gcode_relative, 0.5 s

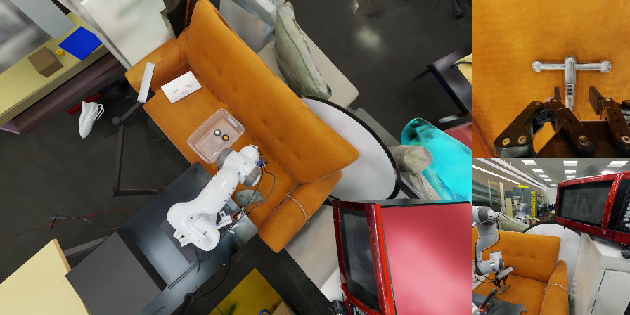R 471 84 22, -3 -9 -100, -95 31 0, 43. Camera 242 -9 1575, 11 12 -99, 75 -67 0

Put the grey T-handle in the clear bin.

G91 G1 X-0.2 Y-1.3 Z-14.8 A0.3 B0.1 C0.0 S3.6
